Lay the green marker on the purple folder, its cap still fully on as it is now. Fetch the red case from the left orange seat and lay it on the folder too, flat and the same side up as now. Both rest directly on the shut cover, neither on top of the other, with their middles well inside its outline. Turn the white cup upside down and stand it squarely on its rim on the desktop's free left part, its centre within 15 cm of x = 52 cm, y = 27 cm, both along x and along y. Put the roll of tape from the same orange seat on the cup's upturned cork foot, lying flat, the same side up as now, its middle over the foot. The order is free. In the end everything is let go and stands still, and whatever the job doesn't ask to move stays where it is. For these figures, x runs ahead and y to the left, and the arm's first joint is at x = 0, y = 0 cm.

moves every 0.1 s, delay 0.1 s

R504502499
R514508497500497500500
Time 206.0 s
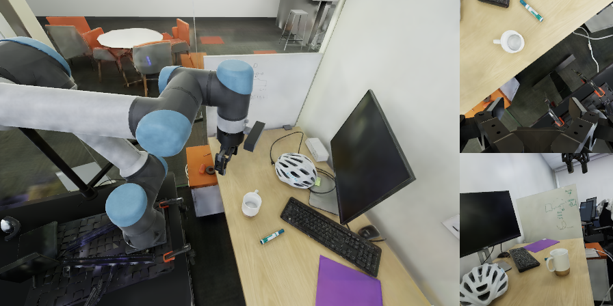C547 R506617344499600501460500408085

R530518494500493500500
R549531490500488500500
R566546486500483500500
R581562482500478500500
R590579478500474500500
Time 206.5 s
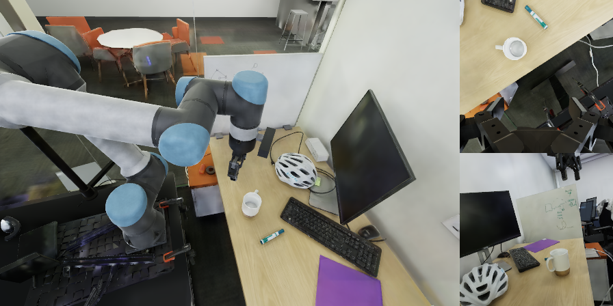C547 R517623342499600501468501405085

R594596475500471500500
R572580480500477500500
R569591479500475500500
R565602477500474500500
R564618475500471500500
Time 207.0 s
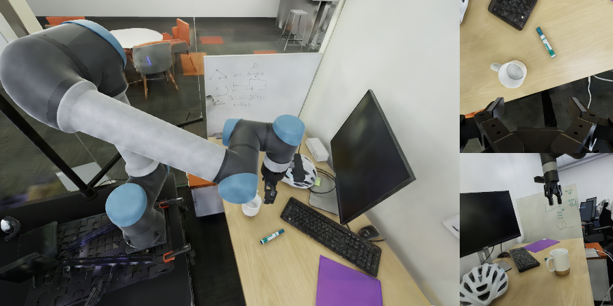C547 R542647336500600501494501400085

R548597480500477500500
R542604480499476500500
R534607481499476500500
R528614481499475500500
R521614482500475500500
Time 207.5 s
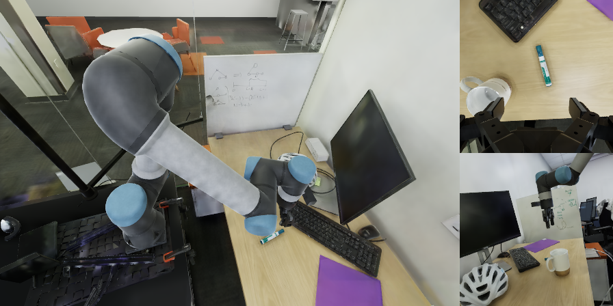C547 R559678330500600500520500402085

R514606484500477501500
R507589487500481501500
R502567491500486501500
R499544494500491501500
R497526496500495501500
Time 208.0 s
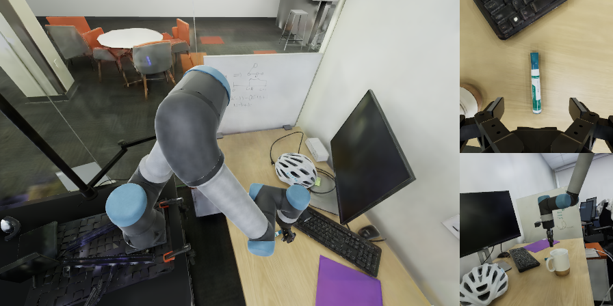C547 R564706325500600500541500409085

R497515498
R496508499
R496505499
R497503500
R498502500
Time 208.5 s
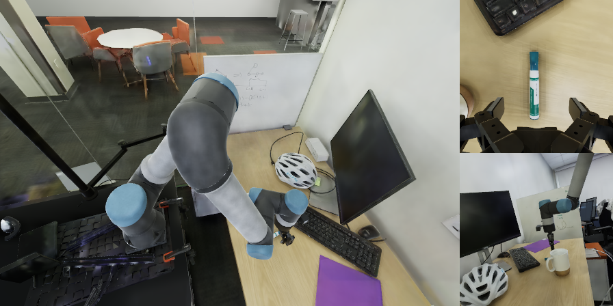C547 R564711325500600500545500410085

hold
hold
hold
hold
R500505501500500500460
R500511501500499500460
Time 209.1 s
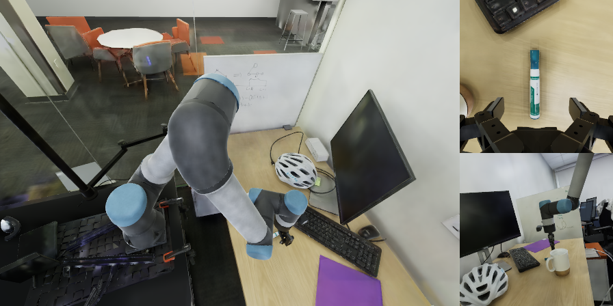C547 R563712325499600500545500410085

R500516502500499499460
R500520502
R500523502500499499471
R500524503500499500486
R500524503
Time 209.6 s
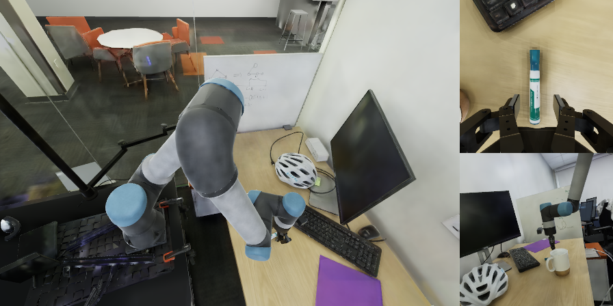C547 R563717325500600500545500411045

R500523503
R501518502
R501516502
R502515502
R502511501
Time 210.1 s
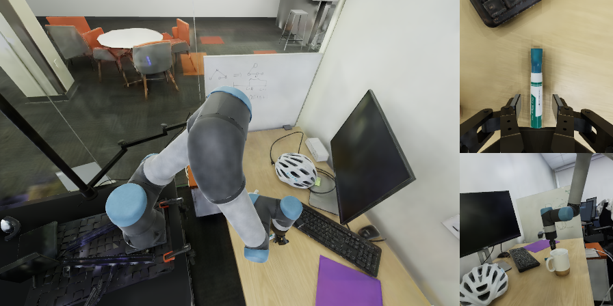C547 R563723325499600500545501411042

R502510501
R503509501
R503507501
R503506501
R503504501500499499460
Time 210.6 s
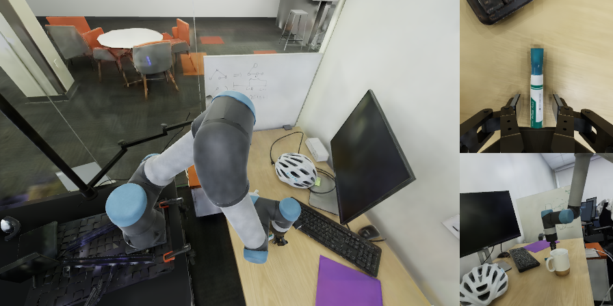C547 R562726325499600500545501411042

R503502501500499499460
R503501501500499499460
R502500501
R502498501500499499472
R500494502500499500483
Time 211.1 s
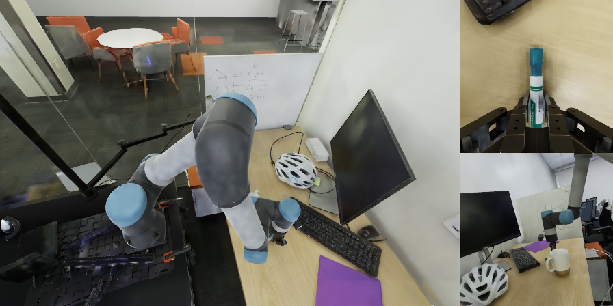C547 R563727325500600500545500411017

R500488502500499500483
R500482502500499500483
R501478501
R501476501
R501481501
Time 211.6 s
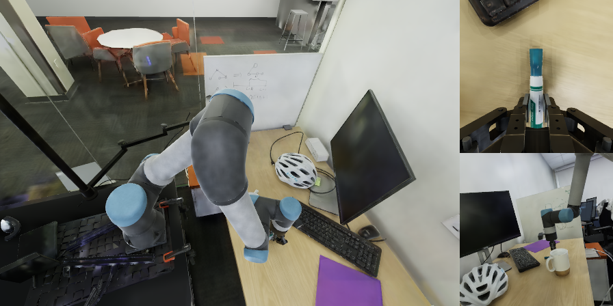C547 R563724325499600500546500411017

R500486501
R500491501
R500494501
R500496501
R501497501
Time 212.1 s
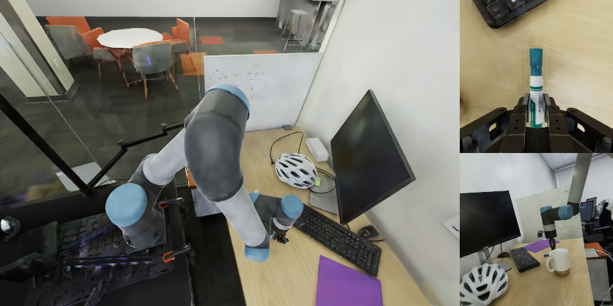C547 R563721325499600500546500411017

R501497501
hold
hold
hold
hold
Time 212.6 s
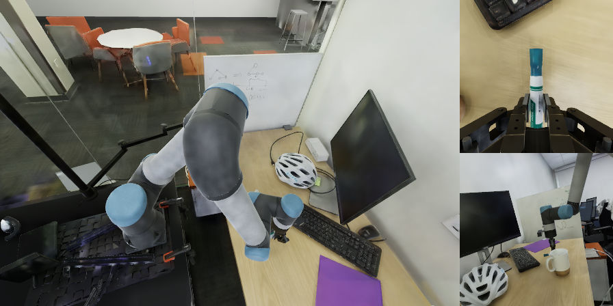C547 R563720325500600500546500411017

R502501498
R508502494500497500490
R517502486500494500490
R528503477500490500490
R539504467500485500490
R549505456500481500490
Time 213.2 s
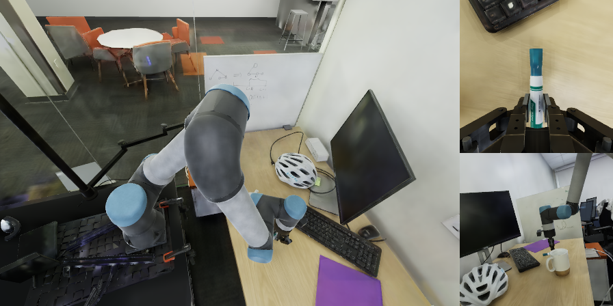C547 R566720323500600500551500414017

R557506447500477500490
R563506437500474500490
R566506429500471500490
R567505421500469500490
R566504415500467501490
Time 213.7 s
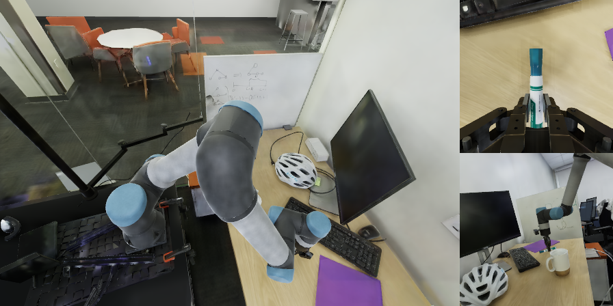C547 R584720307500600500570500429017

R564504411500466501490
R559503409500466501490
R554503408500467501490
R547502409500468500490
R541502412500470500490
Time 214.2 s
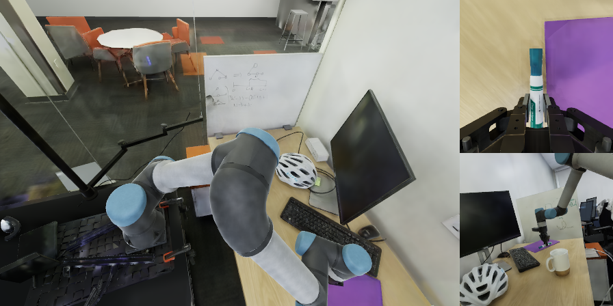C547 R603720282500600500590500457017

R534501417500472500490
R528501425500475500490
R521501435501478501490
R516502447501482501490
R510503461501487501490
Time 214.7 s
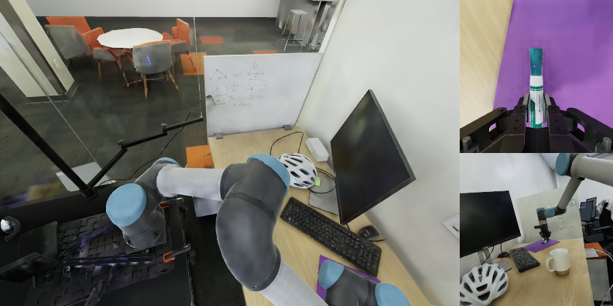C547 R614720259500600500599500485017

R506504474500492500490
R503504485500496500490
R501504491
R500504495
R499504496
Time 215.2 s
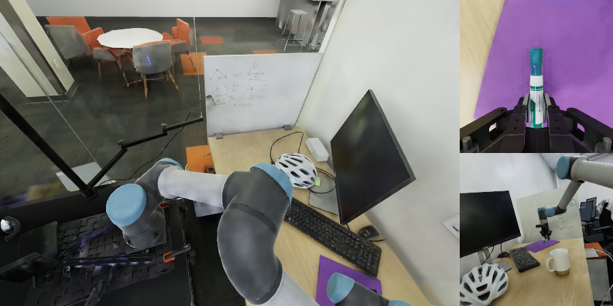C547 R616719251500600500600500494017

R499504497
R498504498
R499503498
R499502499
hold
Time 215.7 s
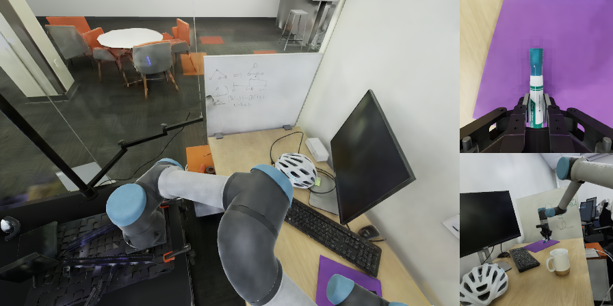C547 R616720251500600500600500494017

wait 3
R500505501
R500511501
R500512501
R500513501
R500512501
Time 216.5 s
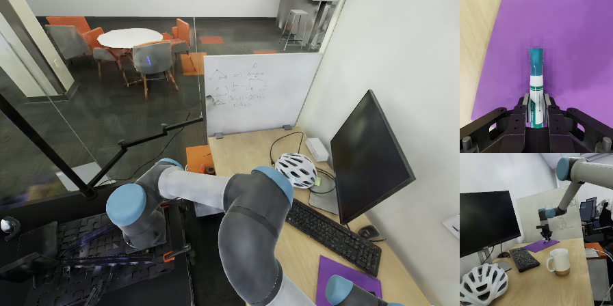C547 R615722250500600500600500494017

R500510501
R501508501
R501505501
R501503501
R501502501500500500528
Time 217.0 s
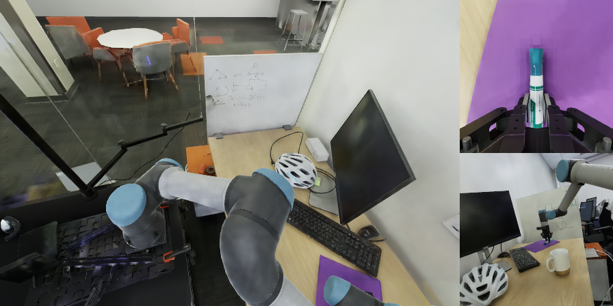C547 R615725251500600500600500494017

R501501500500500500528
R501501501500500500528
R500500501500500500528
R500494501500500500520
R500488501500500500505
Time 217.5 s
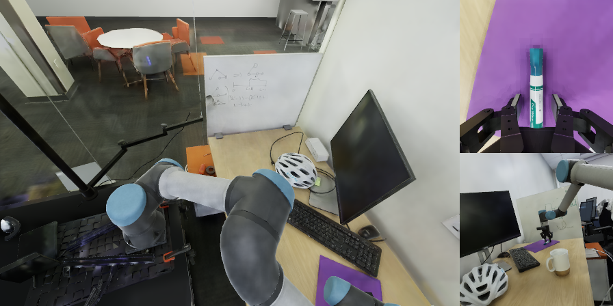C547 R616725250500600500600500494043

R500482501
R500477500
R500474500
R500472500
R499473500
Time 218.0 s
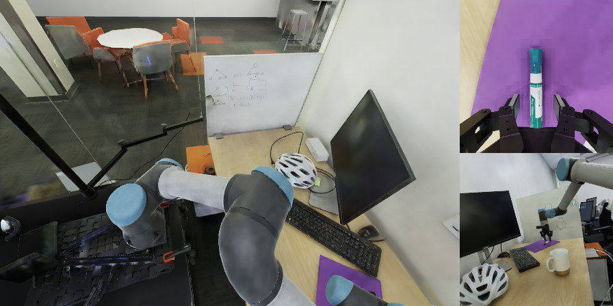C547 R616721250500600500600500494045

R499479501
R499485501
R499490501
R499493501
R499495500
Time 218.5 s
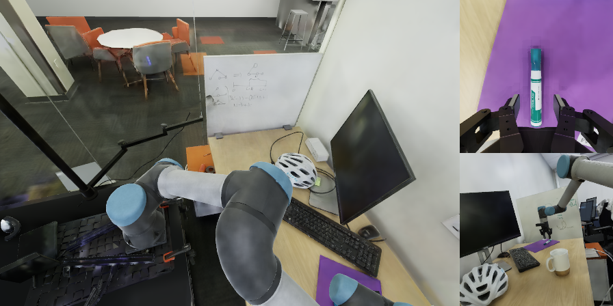C547 R616716250500600500600500494045

R499497500
hold
hold
hold
hold
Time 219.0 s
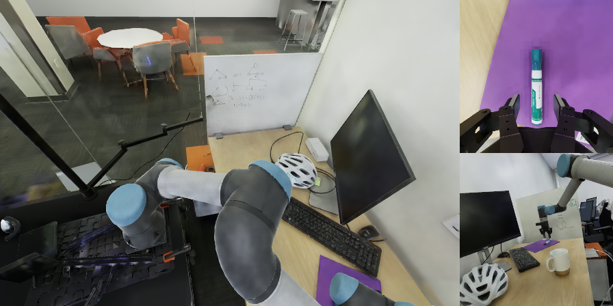C547 R615715251500600500600500494045

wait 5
R499501508500497501500
R495500529500488503500
R488498559500475506500
R478495592501461510500
R467490619501448513500
R470491600501456511500
R461489609502450512500
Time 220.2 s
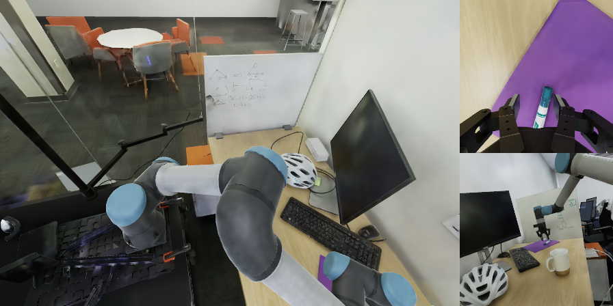C547 R611715270493600499597507522045

R452488611502448513500
R445487612503445514500
R443487604503448513500
R452489581502458511500
R466491554502472507500
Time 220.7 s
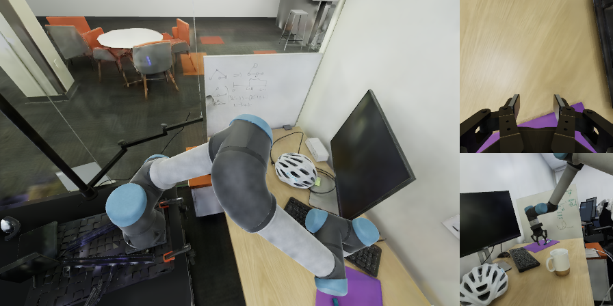C547 R598712302481598495571517569045

R479494532501483505500
R488495517500491502500
R494496508500496501500
R497497504
R499497502
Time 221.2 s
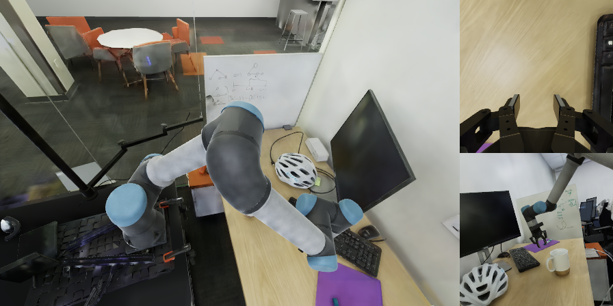C547 R591711312478597492556519581045

R499498501
hold
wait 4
R500500504500498501500
R496500517500491504500
R491500537500480507500
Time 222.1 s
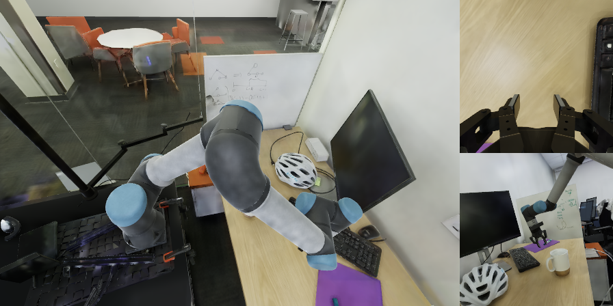C547 R590710313477597492555520581045

R484500559500468512500
R475500580500456517500
R466499598500445522500
R457497610500436526500
R448494617500430529500
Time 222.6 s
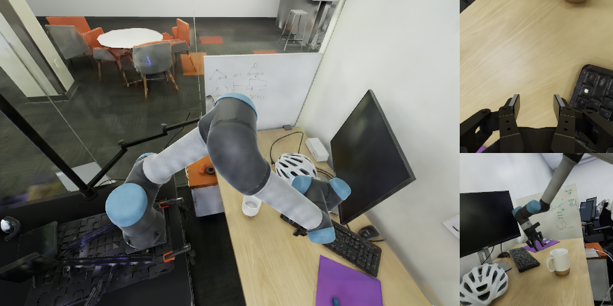C547 R585709332469593482520525595045

R458495590500445524500
R453493590499444526500
R449491587499444527500
R444488590498441530500
R442487588498440531500
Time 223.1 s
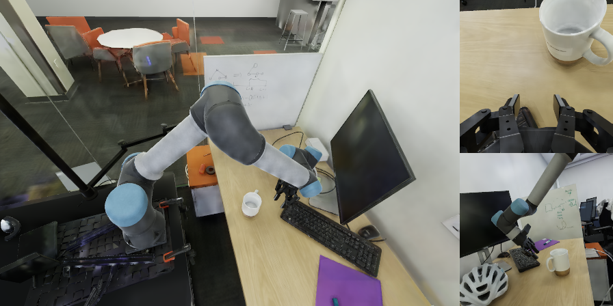C547 R571707361463584460454521586045

R445487579497445530500
R452488565497453526500
R464491548497465520500
R476495531498477513500
R486498518499487508500
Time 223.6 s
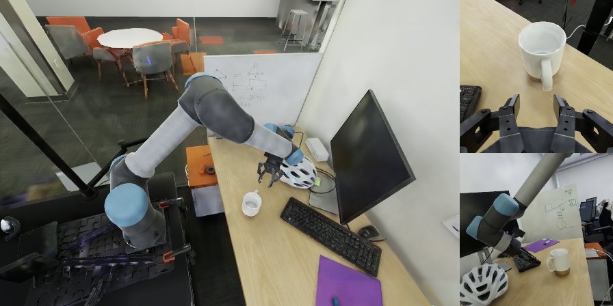C547 R555702383469573439413504550045

R493501509499493504500
R497502504500497502500
R499503502
R500503501
R500503501
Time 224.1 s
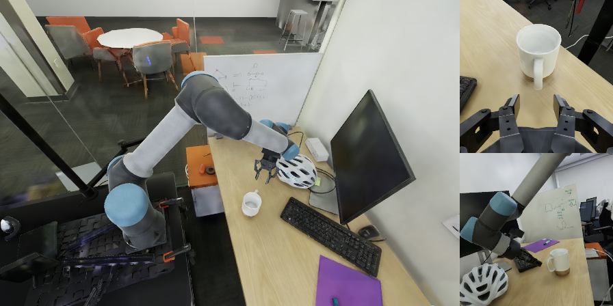C547 R553701387470571436409500542045

R500502501
hold
hold
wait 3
R498503496500500500495
R496507492500500500495
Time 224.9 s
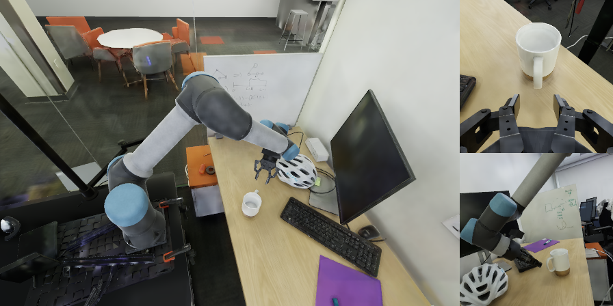C547 R553702387470571436409500542045

R494511487500500500495
R492513484
R492514482
R492514482
R492514482
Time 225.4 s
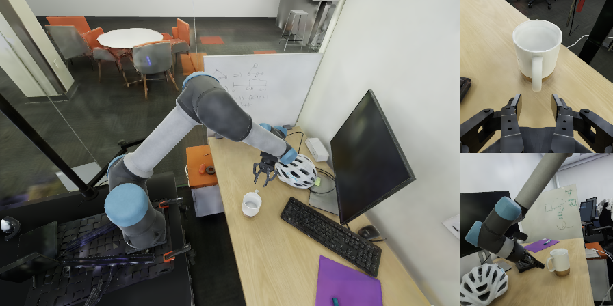C547 R551706384470571436409499542040

R492514482
R492514481
R492514481
R492514481
R493513481
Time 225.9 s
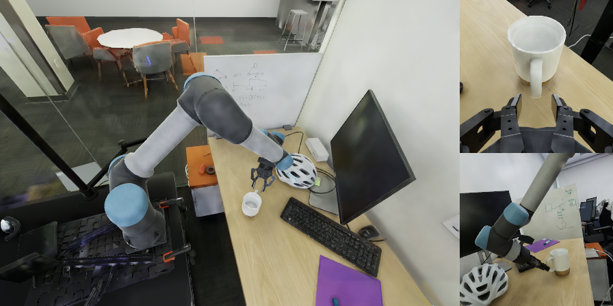C547 R548711379470571436409499542040

R494512483
R494510485
R495509487
R496508488
R497506490
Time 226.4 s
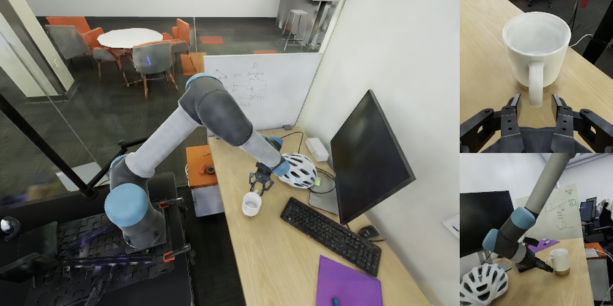C547 R546715375470571436409500542040

R497505492
R498503494499501500460
R498502495499501500460
R499501496499501500460
R499501496
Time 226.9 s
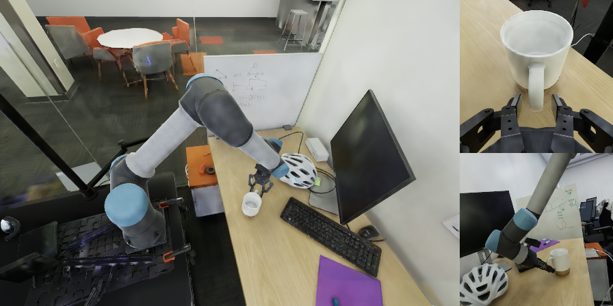C547 R546716374470571436409500542033

R499500497499500500473
R499500497500500501485
R498495496504500499485
R498490495508500497485
R497485495512500495490
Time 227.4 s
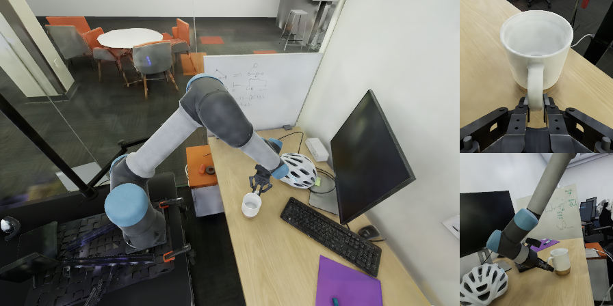C547 R545716372470571436409500542015

R497481494516500493490
R497479493518500491490
R497478492519500490490
R497478491520500490490
R496478490520500490490
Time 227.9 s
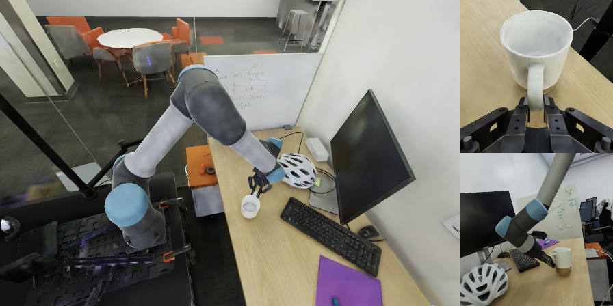C547 R544712370475582448410499543015

R496478490521499490490
R496479489521499490490
R496479488521499489490
R496480488520499489490
R495480487520500490490
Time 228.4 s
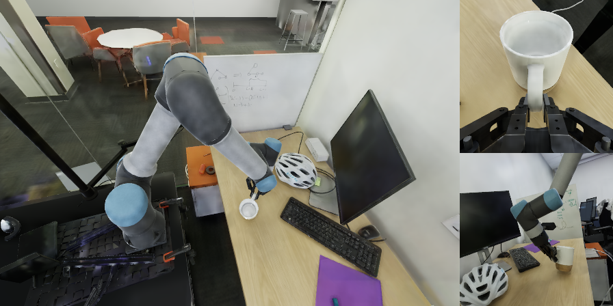C547 R542707366483593466410499543015

R495480487519500490490
R495480487519500490490
R495480487519500490490
R496479487518499490490
R496479487518499491490
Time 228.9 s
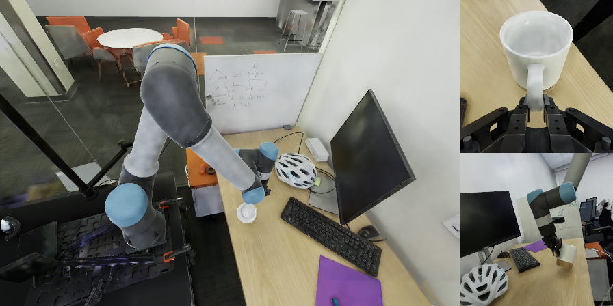C547 R540702361492599485410499543015

R497481490515499492490
R499485493510500494490
R500489496506500496490
R501493499503500497490
R502495500
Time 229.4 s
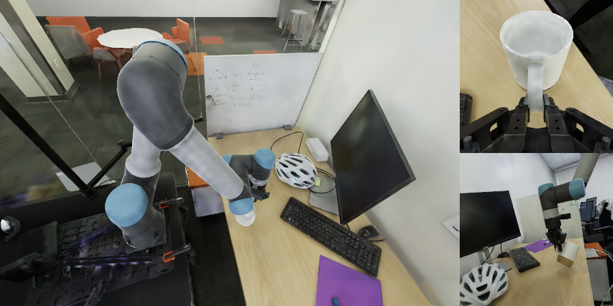C547 R538698358498600499410499543015

R503496501
R503496502
R503496502
R502497502
R501498501
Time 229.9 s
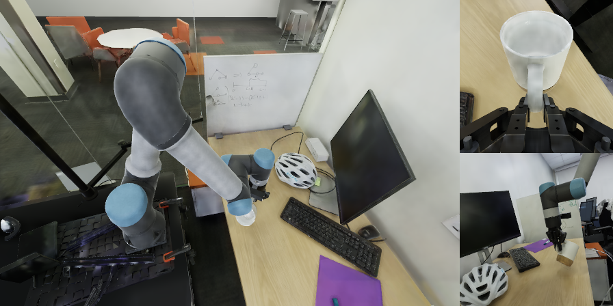C547 R538697358500600499410500543015

hold
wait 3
R505502509502499499490
R519504535508499495490
R537506574517497490490
R550506618527495485490
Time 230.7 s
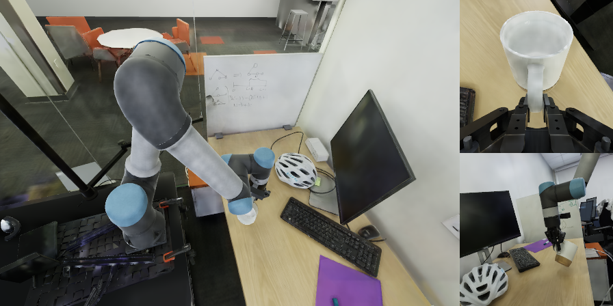C547 R540697361502600502409501542015

R543505605524496487490
R542502636530493485490
R528501604523495489490
R521498631530491489490
R508495651535488490490
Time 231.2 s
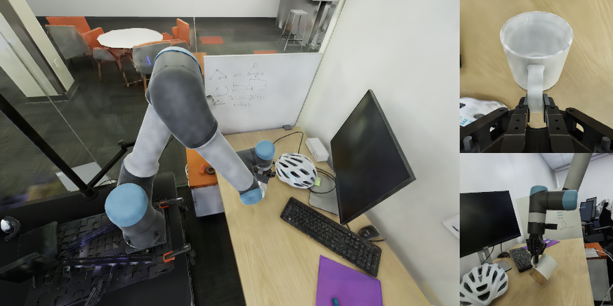C547 R553698395515595528408504538015

R503496625529489492490
R490493631531487493490
R480493620528487495490
R478494600524488497490
R481496571517491498490
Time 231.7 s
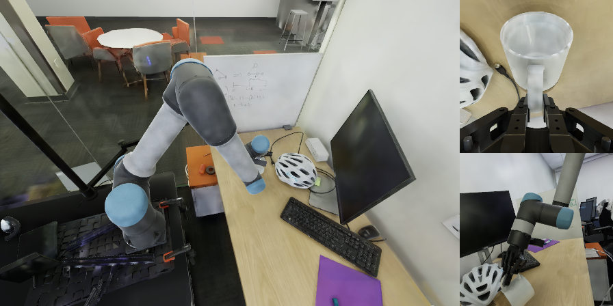C547 R554696434518579558404502527015

R486498543510494499490
R492500522505497500490
R496501510
R498502505
R499502502
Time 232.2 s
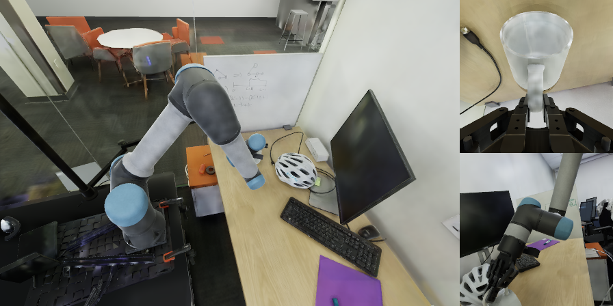C547 R550694447515572568402500521015

R500502501
hold
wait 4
R500506499
R500512499
R500516499
